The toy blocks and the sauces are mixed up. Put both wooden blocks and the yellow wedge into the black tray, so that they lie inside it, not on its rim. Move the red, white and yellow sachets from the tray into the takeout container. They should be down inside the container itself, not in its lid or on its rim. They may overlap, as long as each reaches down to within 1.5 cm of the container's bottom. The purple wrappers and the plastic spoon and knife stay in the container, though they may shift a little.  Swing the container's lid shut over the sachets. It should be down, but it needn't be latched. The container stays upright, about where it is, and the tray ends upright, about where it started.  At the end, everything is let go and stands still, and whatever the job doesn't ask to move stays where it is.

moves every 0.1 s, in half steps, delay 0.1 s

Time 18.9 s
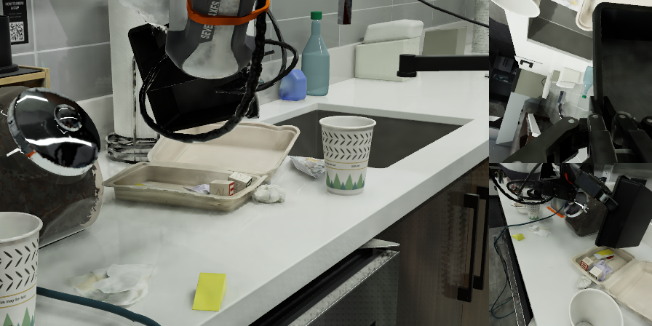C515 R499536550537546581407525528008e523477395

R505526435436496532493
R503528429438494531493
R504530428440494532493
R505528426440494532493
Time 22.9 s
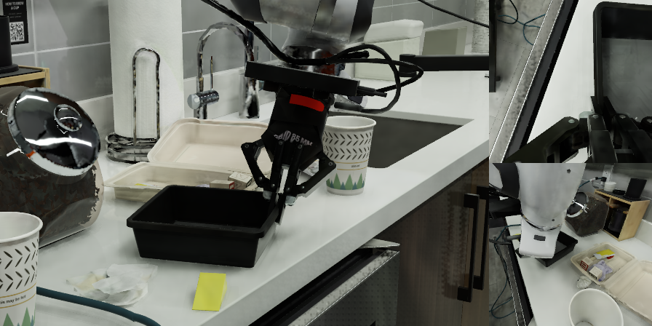C515 R509588497475587458404484524008e547469423

R493498505
R495498504
R498498504
hold
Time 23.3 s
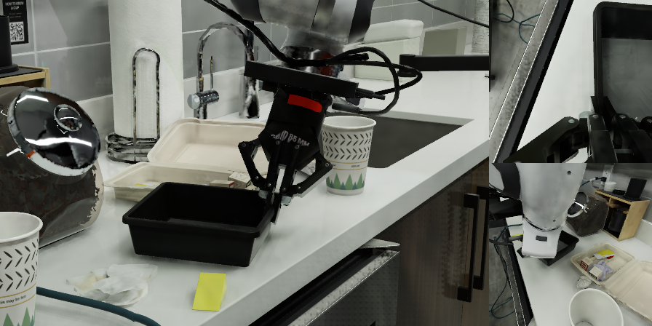C515 R508588498474587459404482524008e547469423

hold
hold
hold
hold
R501498498500500500540
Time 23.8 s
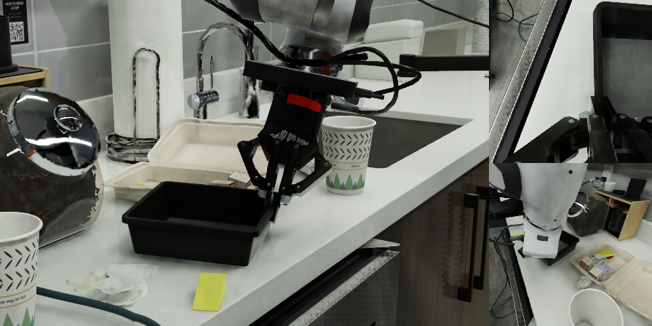C515 R508588498474587459404482524008e547470423

R501498498500500500540
R501498498500500500539
R501498498498500499529
R504476502498500499520
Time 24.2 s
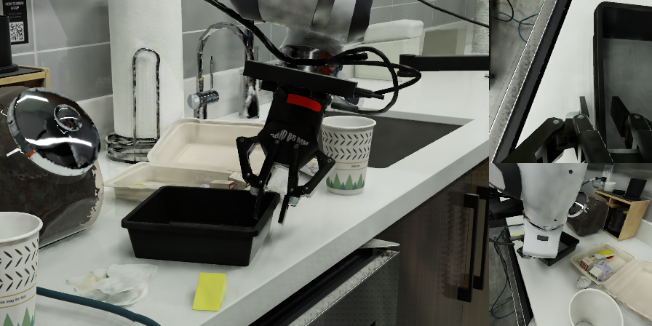C515 R508588498474587459404482524039e547470423

R504452505498500499510
R505418496
R504390484499500497500
R495396454510500489500
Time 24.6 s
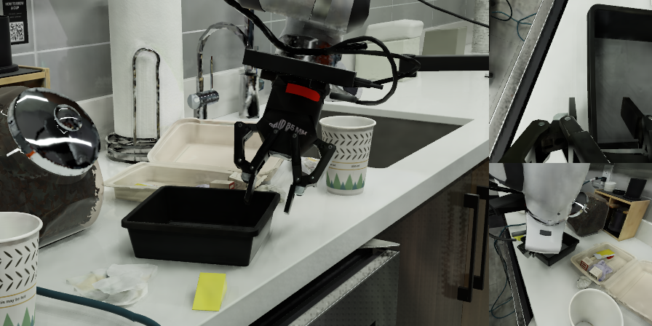C515 R507581500473587459404481523050e549467421

R485414426520500483500
R479440412523500483500
R474468396525500482500
R477488390527500483500
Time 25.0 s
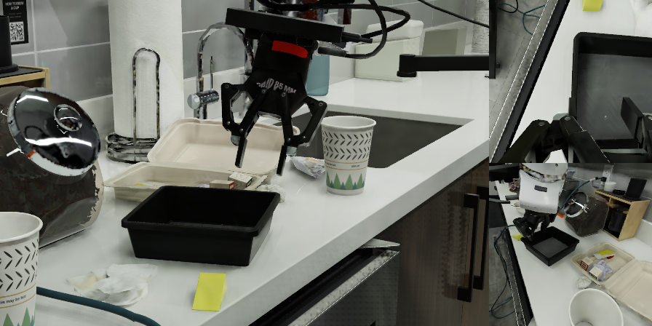C515 R502570493481593468403486519050e554459412

R481496386527500483500
R491498409519502490500
R489506410518502491500
R489516413520502492500
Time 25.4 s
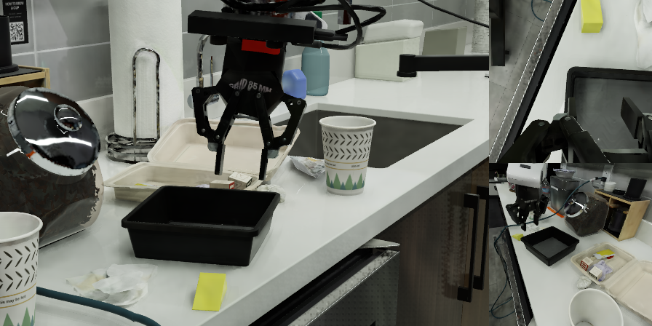C515 R497570482489597479402492517050e560453402

R484524406522500489500
R487520418515500492500
R485522422514500494500
R490524434514500494500
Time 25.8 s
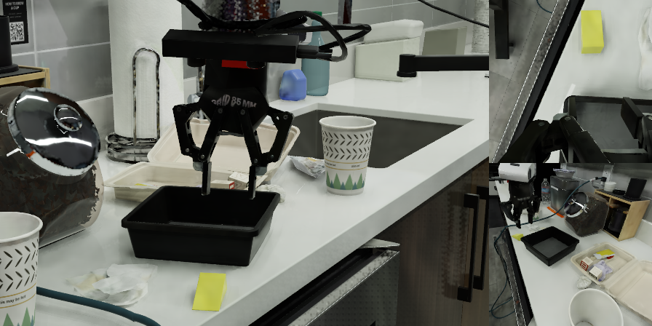C515 R494573471494599487401496516050e564451398

R492524437514500494500
R493524440514500496500
R492520446513500498500
R498512461510502498500
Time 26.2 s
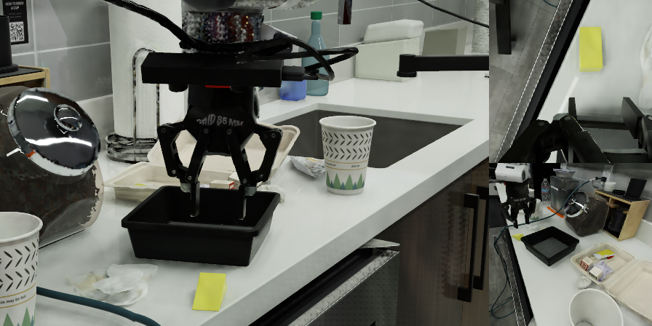C515 R491577465498600494401499515050e565450396

R502508467507502499500
R502506470507502499500
R502506470507500499500
R500506466507500499500
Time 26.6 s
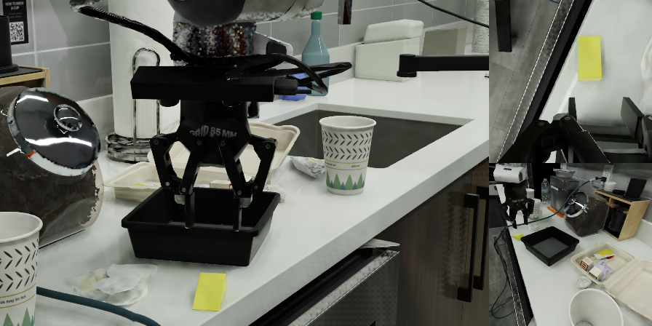C515 R491579462499600496401500515050e565450395

R498506465505500498500
R500508466
R502506471504500500500
R502504479
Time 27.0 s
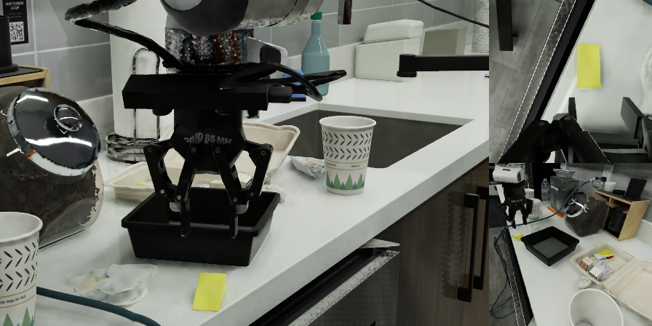C515 R489580460500600498401501515050e565450395

R505502482
R506500485
R506500485
R506500485
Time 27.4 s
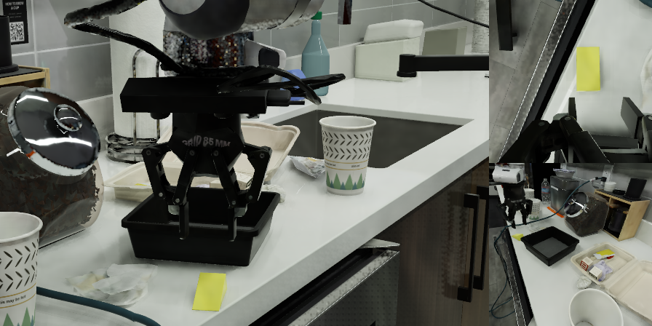C515 R489580459500600499401501515050e565450395

R506498485
R504498488
R504496493
hold
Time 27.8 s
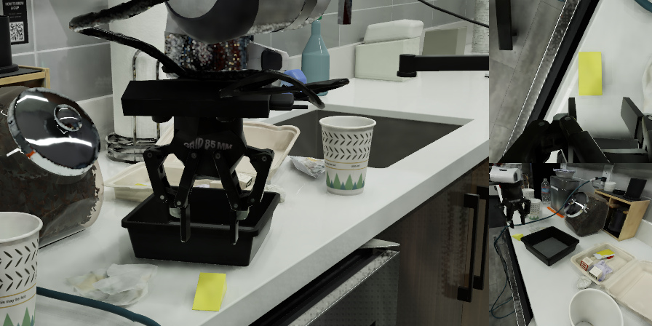C515 R490580457500600499401500515050e567450394

hold
hold
R500502504
R500502504
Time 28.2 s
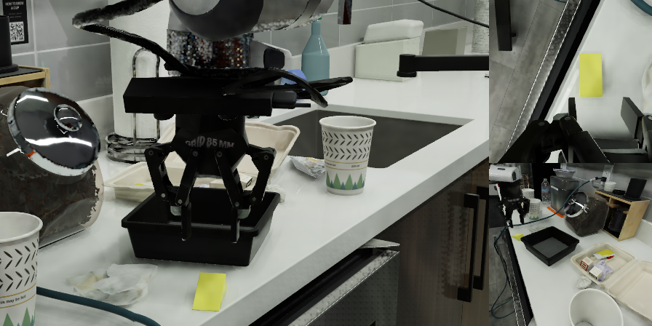C515 R490580457499600499401500515050e567449394

R500502504
R500502504
R498502504
R498502504
R497502501
R499502502
R498524504
R499544506501496498500
R499544506
R500552504
R499550502
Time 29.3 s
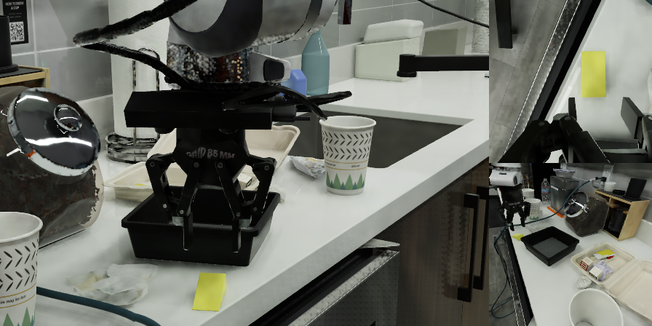C515 R491584458501600501401501515050e564450395

R497546501
R498540499
R496534498
R497528496
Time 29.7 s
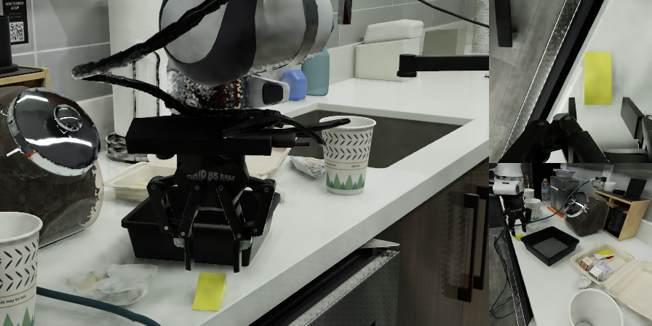C515 R491590459501600501401501514050e559452396

R496526495
R497524494
R497526494
R495522493
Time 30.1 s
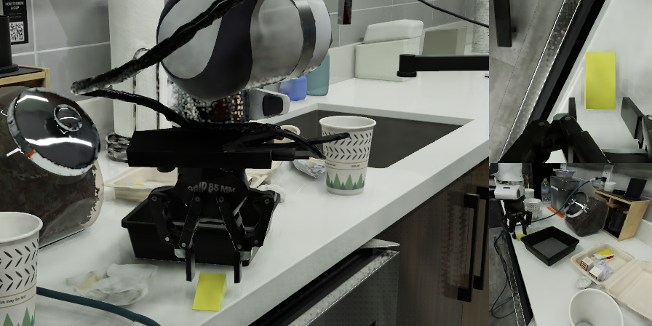C515 R491593459501600501401501514050e557453396

R495516493
R495512493
R495508493
R495506493
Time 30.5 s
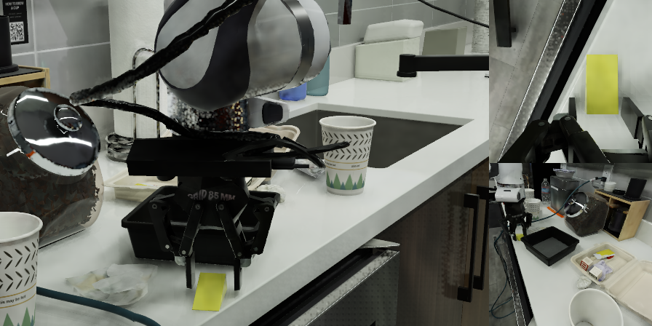C515 R491595459501600501401501514050e556453396

R498504495
hold
hold
hold
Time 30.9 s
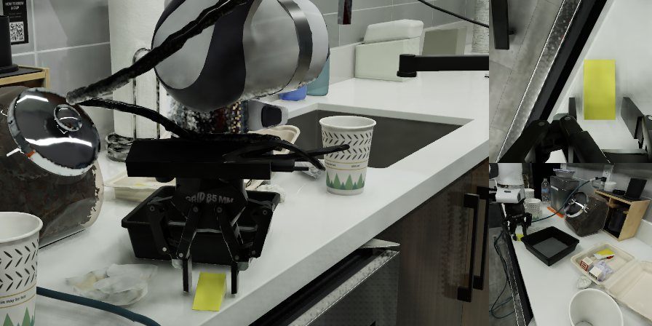C515 R490595458500600500401500513050e555454397

hold
hold
hold
hold
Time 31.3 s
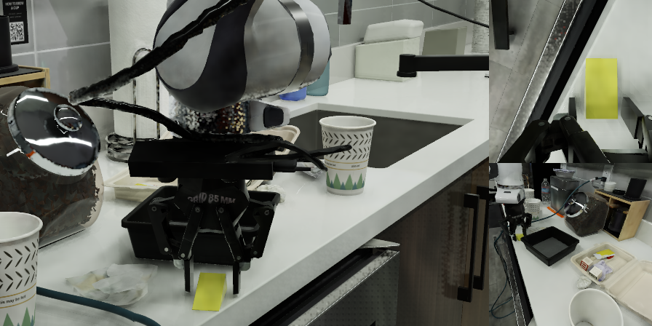C515 R491595458500600500401500513050e555454397

R498498499500500500460
R500498500500500500460
R500498500500500500460
R500498500500500500465
